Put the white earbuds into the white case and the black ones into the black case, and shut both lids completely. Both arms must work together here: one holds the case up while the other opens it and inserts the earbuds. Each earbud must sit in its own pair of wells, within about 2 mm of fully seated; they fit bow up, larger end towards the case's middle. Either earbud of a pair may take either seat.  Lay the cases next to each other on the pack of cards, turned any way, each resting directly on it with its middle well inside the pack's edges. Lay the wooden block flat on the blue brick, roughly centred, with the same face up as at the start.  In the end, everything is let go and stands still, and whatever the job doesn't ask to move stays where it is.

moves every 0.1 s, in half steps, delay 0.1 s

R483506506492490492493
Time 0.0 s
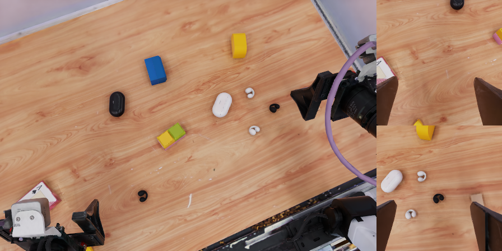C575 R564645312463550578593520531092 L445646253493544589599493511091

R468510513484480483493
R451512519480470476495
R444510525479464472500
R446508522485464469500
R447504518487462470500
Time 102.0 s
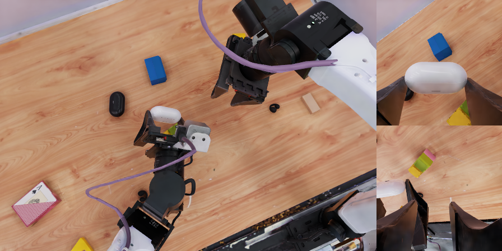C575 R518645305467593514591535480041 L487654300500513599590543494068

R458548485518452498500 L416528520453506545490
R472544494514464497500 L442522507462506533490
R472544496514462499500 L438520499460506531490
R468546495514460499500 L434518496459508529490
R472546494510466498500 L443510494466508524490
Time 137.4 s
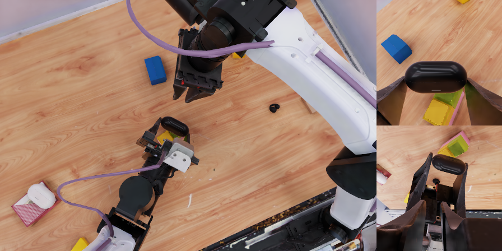C575 R496637302468595503593533485020 L494664295540510591587528459068

R509498476491542488500 L504426528521494485490
R510508479495530489500 L504428528522494487490
R513516483500518490500 L503436524520496487490
R515518484502512491500 L501456514514496491490
R512512489505508493500 L499478504507498496490
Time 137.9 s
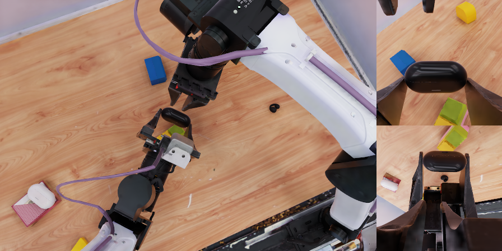C575 R496640299473596501591526467020 L495657298538501592589527463068

R508506492507506496500 L498492500
R508504492509506496500
R508508492507506496500
R509502494509504496500
R509496496510504498500
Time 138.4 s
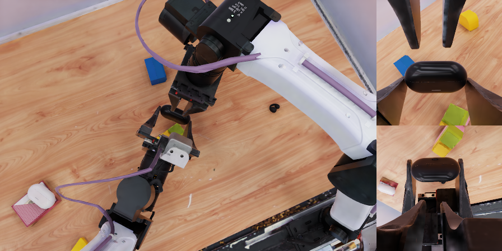C575 R496643298474597500591524465020 L494655299537498593590526465068

R509492496510502498500
R511492494510502498500
R511490495510502498500
R511490494507502496500
R509490496508502498500
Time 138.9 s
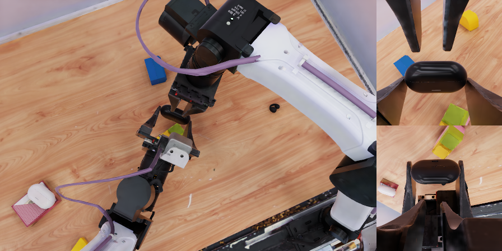C575 R496644298474597501590524465020 L494655299537498593590526465068

R508494498
R506502501
R502504502
R498506502
R498506500
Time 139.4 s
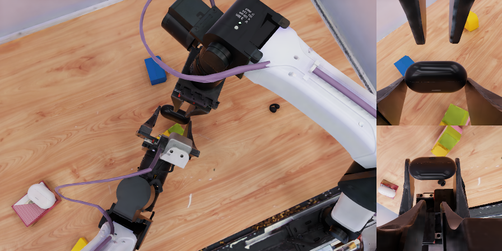C575 R497642297475597505590525465020 L494654299537498593590526465068

R498506500
R498506500
R498504500
R500504498
R500504500
R500504500
R500504500
R500504498
R500504500
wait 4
R489524486
R481540478498498500500
R473550471500496502500
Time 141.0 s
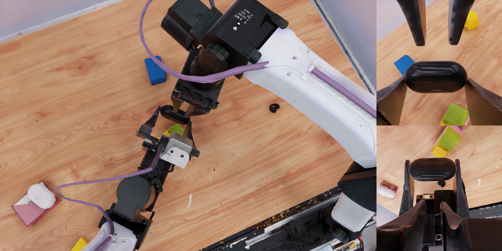C575 R497644297476597504591524465020 L494655299537499593590527465068

R468534474504498507500
R471512488506500511500
R475502499506502511500
R481498506506502511500
R485498505506502509500
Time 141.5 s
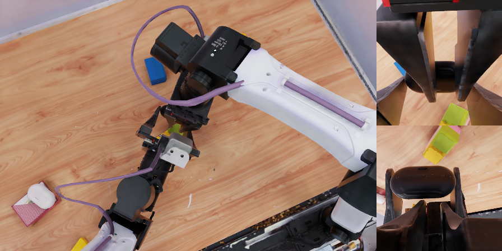C575 R494654293477597502592523467020 L494655299537499593590527465068

R488502503506502507500
R486500503506502507500
R488498503505502505500
R492496508505502505500 L500496500
R495498513505502505500 L500494500
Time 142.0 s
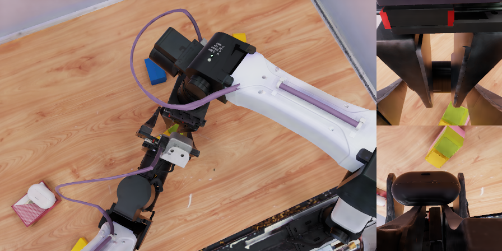C575 R493656293476597502591524467020 L494656299537500593590527465068

R495498513503502505500 L500494500
R497498513 L500494500
R497496513 L500494500
R497496513 L500494500
R499496513 L500494500
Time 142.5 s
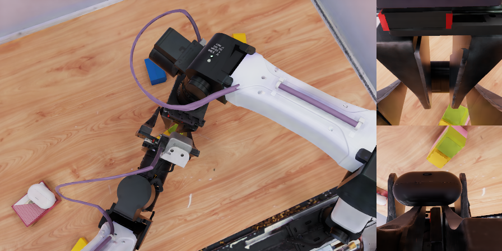C575 R492656293475597502591525467020 L494656299537500593590527465068

R499496513 L500494500
R498496511 L500494500
R498496509 L500494500
R498496509 L500494500
R500496508 L500494500
R500496508 L500494500
R500496508 L502494500
R500496508 L502494500
R500496508 L502494500
R500496508 L502494500
R499496506 L502496500
R499498506 L502496500
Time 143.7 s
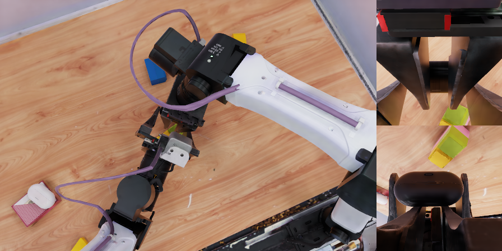C575 R492656293474596502591525467020 L494655299536500593590527465068

R499498506
R499500506
R499500506
R499500506
R503494514506502499500
R507488523508502498500
R510484526508502498500
R513480530508502498500
R516476533508502498500
R516474535506502499500
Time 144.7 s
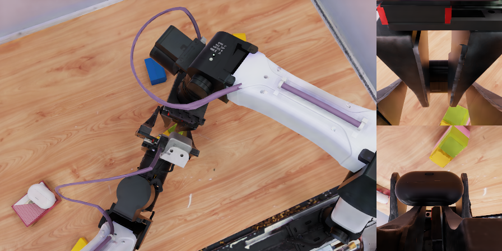C575 R492654294473596503591527467020 L494655299536499593590527465068

R517478533506502499500
R516482527
R515482511501496496500
R511474495499494494500 L500506500
R512468487499494494500 L500508500
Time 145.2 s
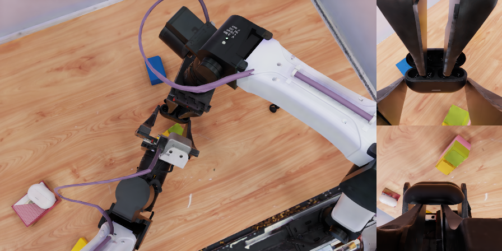C575 R494651300471596507589529466020 L494654299537497593590527465068

R514468479496496493500 L500514500494500501490
R514480468494494491500 L500514500494500501490
R513486464492494492500 L498514500494498501490
R510490463490494494500 L496514501494498501490
R509490465490494494500 L496514501494498501490
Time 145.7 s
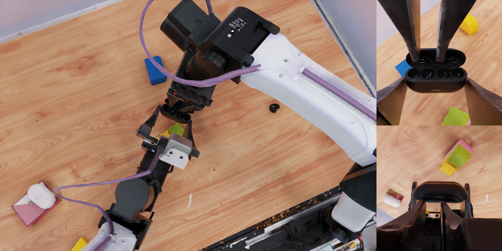C575 R495648302472595511589531466020 L495653299538496592590527465068

R509490465490494494500 L496514501494498501490
R508490463489494494500 L496512501494498501490
R509490467489494496500 L496510501
R506492470491494496500 L496506501
R502496473491494498500 L496502501
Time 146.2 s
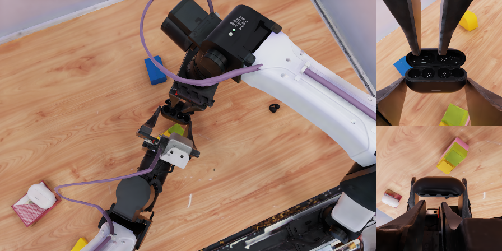C575 R496647301474596510589528465020 L495655299538498593589527464068

R499496478494494499500
R497498484
R496498493 L498496502
L498496502
hold
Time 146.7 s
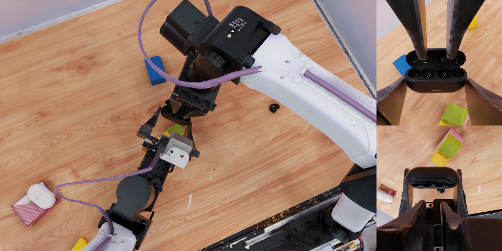C575 R496646298475597506591526467020 L495655299538499593589526464068

hold
hold
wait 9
R498502502500502500522
R498502502500502500522
R500502502500502500516
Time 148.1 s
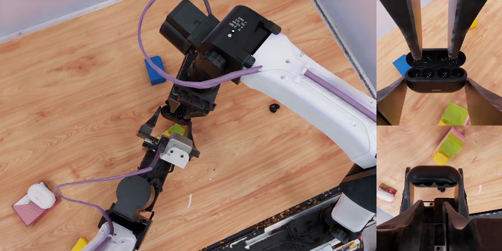C575 R496646298474596506591526467033 L495655299538499593589526464068

hold
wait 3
R488478513505500505500
R475454526508500510500
R463430537514500515500
R475454526508500510500
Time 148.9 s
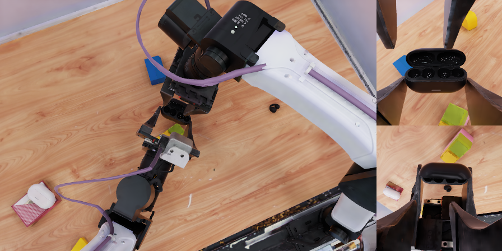C575 R493641301469594511589533468042 L495655299538499593589526464068

R483466524505500505500 L475496509500494500490
R485468524503500503500 L451490519500488500490
R473448537508500508500 L430484528500482500490
R484464528506500507500 L442486523500486500490
R493472514507494505500 L439486522500484500490
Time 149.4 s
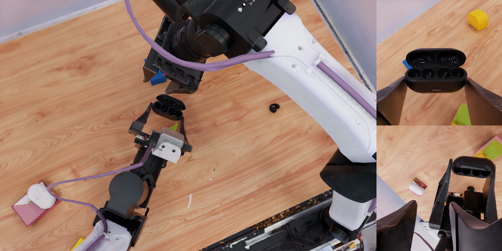C575 R484626308457588520584548473042 L487652302531498595592526470068

R496476501509486502500 L434490519498484500490
R490468500513482503500 L427494520496482501490
R487470495515474505500 L413488523496480501490
R487488480514468499500 L413486521496480501490
R490502472511466495500 L420490518496482501490
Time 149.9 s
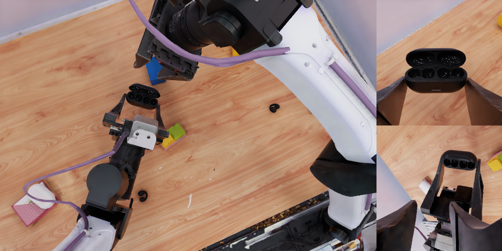C575 R483618308451584524583553484042 L474649306521497598595526481068

R488504464513462495500 L417492514496482501490
R488504464516460497500 L416492510494482501490
R490504465516462497500 L422494509494482501490
R492504465516460499500 L417490506496482501490
R492498463518460500500 L417488504496482501490
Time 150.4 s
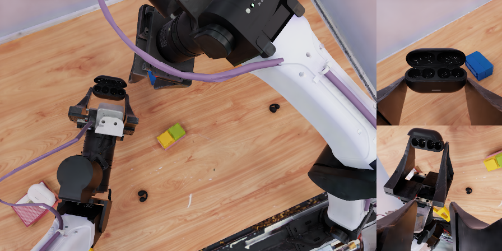C575 R481619303449584520586551502042 L459646309509497600596526492068

R494490464519460502500 L418494502496482501490
R496484462519460504500 L416492500494482501490
R495484460522458505500 L416490498496482501490
R500488463519462504500 L421492497496482501490
R499490457521456504500 L446498497496488501490
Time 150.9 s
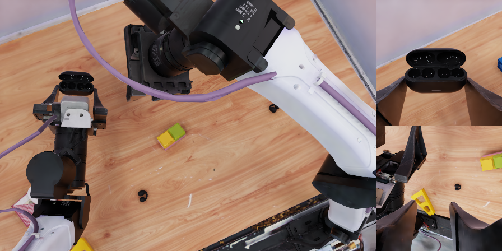C575 R479621296447584516584548524042 L442642309496497600596526505068

R496492454524452505500 L477504497496494499490
R499500449526446505500 L496508499
R500504445526444505500 L498508498
R501502447526442507500 L498506498
R501502449526442507500 L498506498
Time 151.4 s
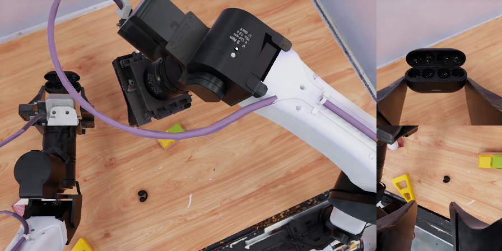C575 R480623287445583509574543551042 L438642309492497600596526508068

R503508450526442509500 L498504498
R505512448526442507500
R507516449526442509500
R505512450527442510500
R506518452527442510500
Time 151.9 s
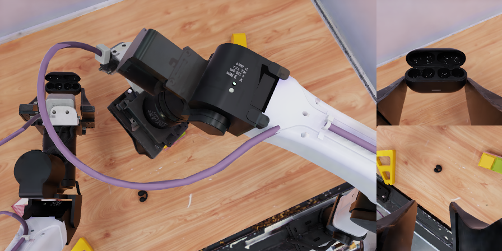C575 R482628276444583501552534579042 L438642309492499600596526508068

R504518452527442510500
R502524454525442513500
R504528454525442513500
R505532456525442513500
R503532456526442515500
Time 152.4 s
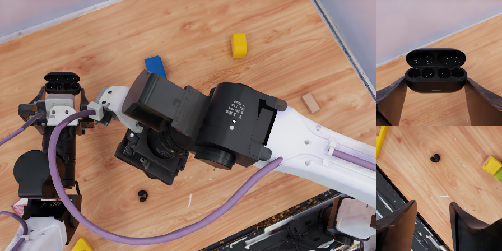C575 R484635267444583494526525593042 L437642309492499600596526508068

R499534457524442515500
R499540457524442515500
R495548460524442517500
R495556460522442518500
R486566466520446518500
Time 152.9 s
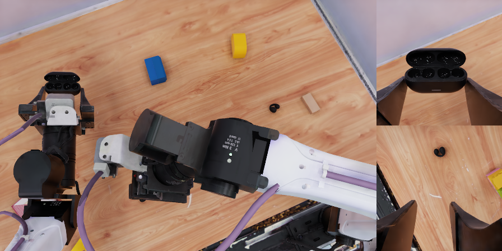C575 R487645259445583486495513599042 L437642309492499600596526508068

R476570473518450518500
R471562480516458519500
R465566489512470516500
R459576499507478513500
R458588503502486508500
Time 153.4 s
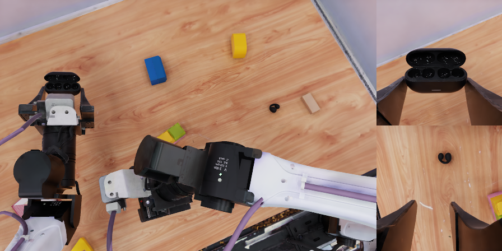C575 R485657255444581482471502596042 L437642309492499600596526508068

R466578501501490504500
R472566502499492504500
R476550501499494506500
R478548501499494506500
R484552501498494502500
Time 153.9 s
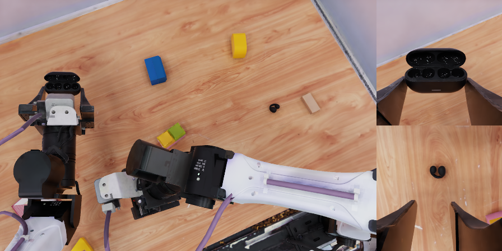C575 R479668257443580481468500595042 L437642309492499600596526508068

R490550500498494500500
R492542500
R496538499
R496536499
R498538498
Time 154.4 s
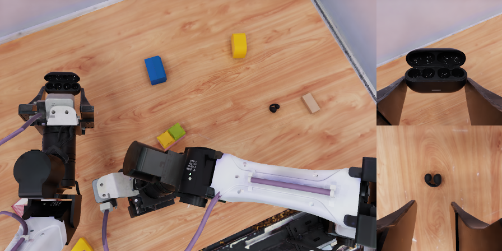C575 R477673257443580481468499595042 L437642309492499600596526508068

R500540500
R502536498
R504530499
R506524499
R508522498
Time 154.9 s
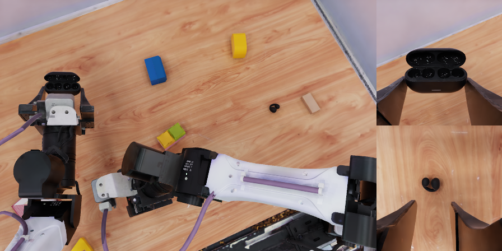C575 R475676257442579481467499595042 L437642309492499600596526508068

R508522498
R508522498
R508520498
R504512499
R502504500
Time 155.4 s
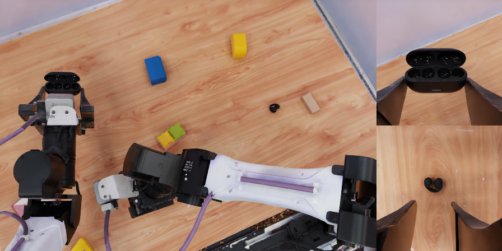C575 R476678256444580479465501594042 L437642309492499600596526508068

hold
hold
hold
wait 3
R493504497500516500500
R485508495500532502500
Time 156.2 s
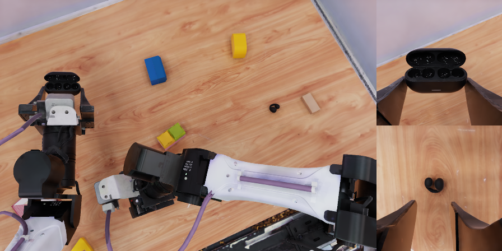C575 R476678256443579478465501594042 L437642309492499600596526508068

R478516495502530502500
R474518495502524502500
R472518496502516502500
R482516500502512502500
R482514500502508502500
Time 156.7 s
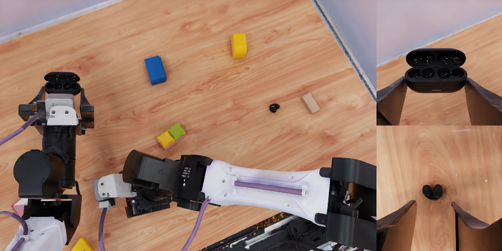C575 R474682256441579484476501597042 L437642309492499600596526508068

R481510498504506501500
R483514496504504501500
R485512495
R482506494
R481504496503506503500
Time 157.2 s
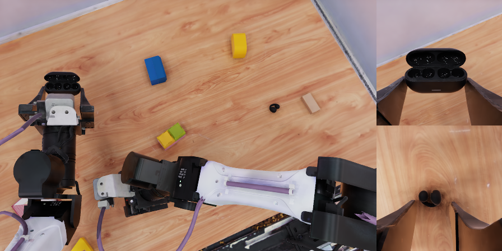C575 R473685256442580485477501597042 L437642309492499600596526508068

R483502496502506502500
R485500495
R487498497
R487498497
R489498496
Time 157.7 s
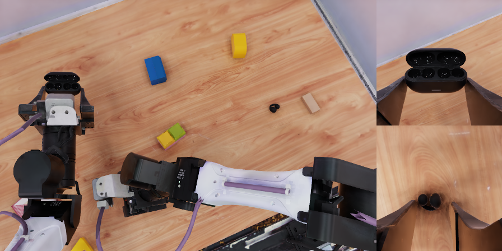C575 R472686256441579485477501597042 L437642309492499600596526508068

R489498496
R489498496
R489498498
R492498500
R494498499
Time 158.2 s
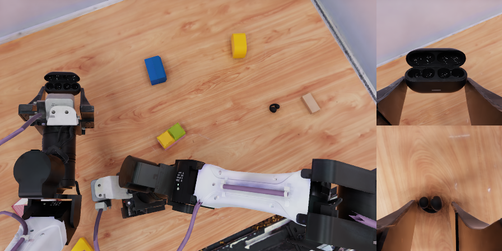C575 R471686256441580487479500598042 L437642309492499600596526508068

hold
hold
hold
hold
R500498500500498502495
R500498500500498502495
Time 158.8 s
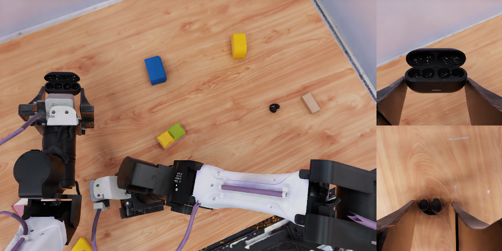C575 R471686256441580488479500598041 L437642309492499600596526508068

R500498500500498502492
R500498500500498500492
R500498500500498500492
R500498500500498500492
R500498500500498500492
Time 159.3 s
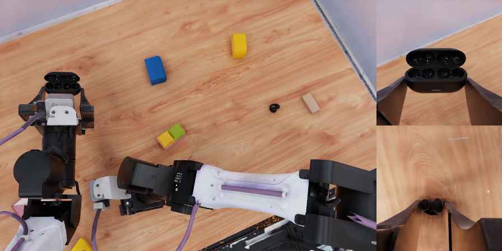C575 R471686256441580488479500598029 L437642309492499600596526508068

R500498500500500500492
R500498500500500500492
R500498500500500500495
R500498500500500500495
R500486500500500500506 L471500496500494500490
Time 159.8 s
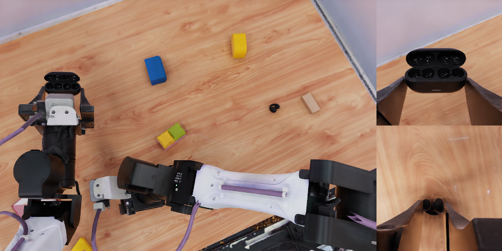C575 R471686256441580488479500598026 L437642309492499600596526508068

R498474500 L439500495498486500490
R498466500 L418500491498482500490
R500456508496508499500 L409500487498480500490
R505450515493516495500 L415500484498480500490
R507444523490524494500 L418500483498482500490
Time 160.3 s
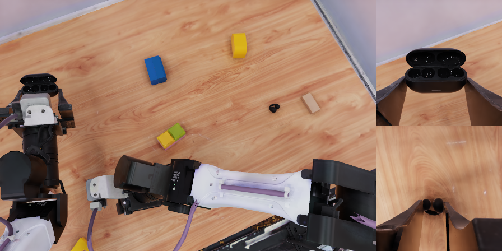C575 R470683256442580487480501598026 L422642307480499598594526520068

R510438535486536493500 L448500489500488500490
R513436542481546490500 L474500495
R519436551479554488500 L498500500
R522436553479558488500 L504500501
R525440550479558488500 L509500502
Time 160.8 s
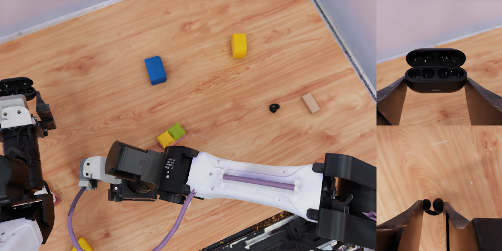C575 R469676260444582490497510599026 L415642305474499596593526526068

R529442547481558486500 L509500502
R529440547481558488500 L504500501
R529440549481560488500
R533444548481560488500
R535444548481562488500
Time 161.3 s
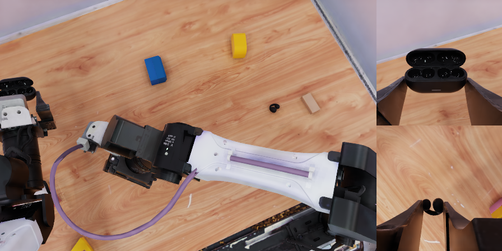C575 R471668268447585496527521594026 L415642305474499596593526526068

R535446546481562488500
R537446545481562488500
R539448545481562488500
R540452544483562487500
R542454544483562487500
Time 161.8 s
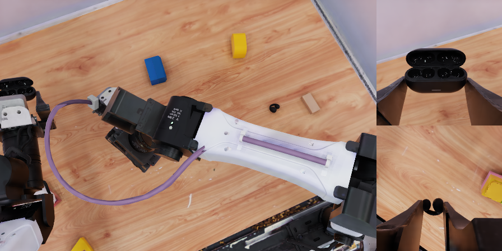C575 R474659276452587503556529578026 L415642305474499596593526526068

R542456544483562487500
R544458543483562487500
R544460543483562487500
R548464541483562487500
R548466541483562487500
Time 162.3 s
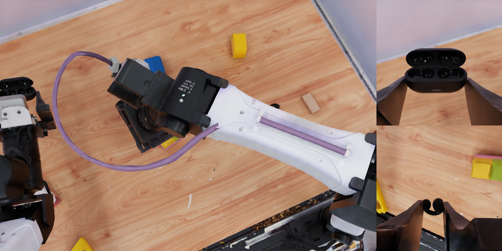C575 R477651283456590508578533553026 L415642305474499596593526526068

R547474537485558487500 L530506508498508500490
R544478533487552487500 L560510513498514500490
R541482530489548488500 L588514518498520500490
R533490521491536488500 L573514515498516500490
R534494523492536490500 L570520511498516500490
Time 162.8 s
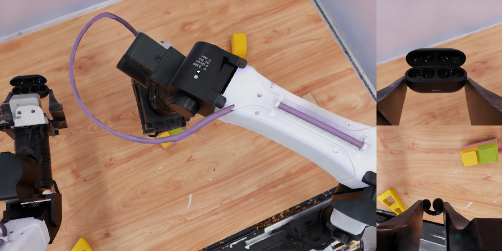C575 R482644289462592512591534525026 L425642308482498598595526518068

R534492525492538490500 L568526510498516500490
R537492531491542488500 L586532510496520501490
R535494527494534489500 L569536507494516501490
R535494527494536489500 L570542503494516501490
R536500525493536487500 L572544501494516501490
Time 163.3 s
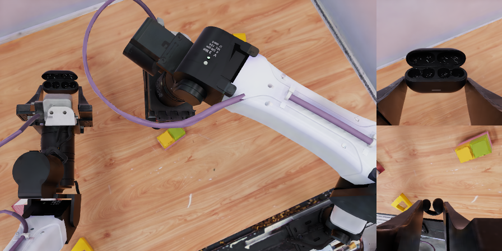C575 R485641292465593514593534510026 L437642309492496600596526509068

R539494526491540488500 L588548499492520502490
R534496525494534489500 L571548497492516502490
R536498525494536489500 L568548493492516502490
R538502524493538487500 L570548491492516502490
R539498528494542489500 L586550489493520504490
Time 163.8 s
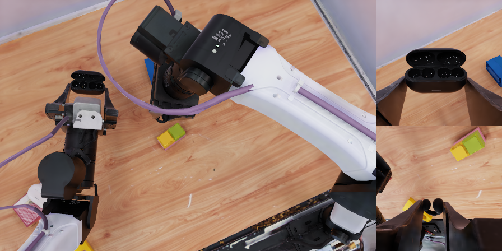C575 R488639294469594515594532494026 L451643310502495600597526499068

R534498525495534489500 L571548488491516504490
R534504525495536489500 L568548485491516504490
R534506525494536489500 L568546483493516504490
R537508527494542489500 L584550480493520504490
R534508525495536489500 L568548483491516504490
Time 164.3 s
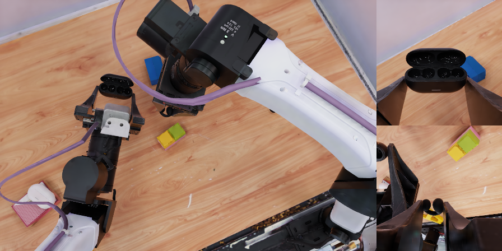C575 R490637297472595516592531477026 L466645308514495599596526488068

R525528519498528490500 L567550479491516504490
R513546512498520490500 L568546475493516506490
R508564508498516490500 L578548471493520506490
R506556511500514492500 L568550475491516506490
R506536511503512495500 L554546476493514506490
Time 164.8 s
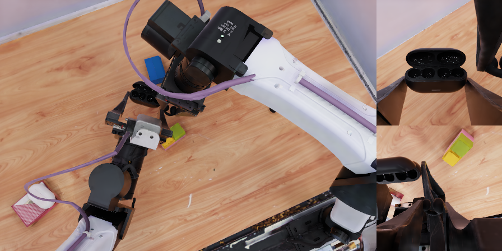C575 R492644298477596515590526466026 L482648304527496596593526475068

R506518511505510497500 L542542478493512506490
R510512508505508495500 L540542479493512506490
R514508507505508495500 L538544479493510506490
R515508505503506493500 L533544481493510506490
R515508503503506493500 L527544482493508506490
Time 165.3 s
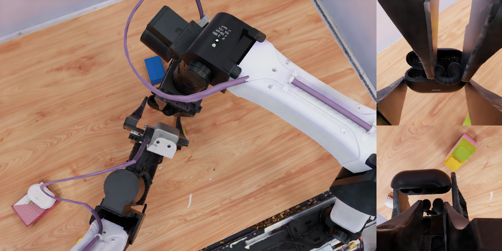C575 R491645300477596516589528464026 L489649302532495595592526470068

R515506501503506495500 L521542483493506506490
R513504501501504496500 L521538485493506506490
R508496500 L521540485493506506490
R502486500 L521540485493506506490
R502486500 L515538486493506506490
